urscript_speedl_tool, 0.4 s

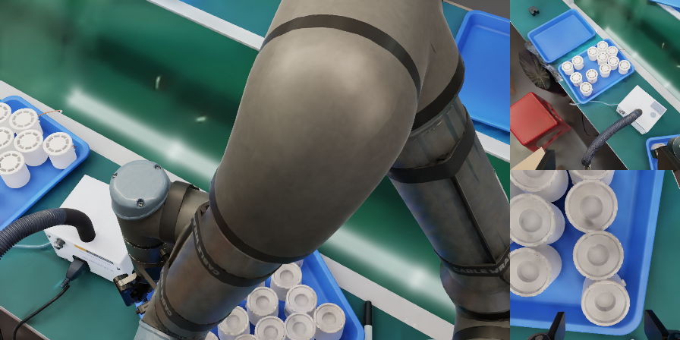R -146 967 433, -1 100 0, -85 -1 -53, 73. L -367 430 346, -18 88 44, 94 3 33, 87. Camera 1057, 0 82 57, 100 0 0

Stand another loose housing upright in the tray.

speedl(in_tool([-0.043, -0.213, 0.009, -0.07, -0.35, -0.73]), a=5) # right
rq_move(1) # right
speedl(in_tool([0.000, 0.000, 0.000, 0.00, 0.00, 0.00]), a=5) # left
rq_move(1) # left
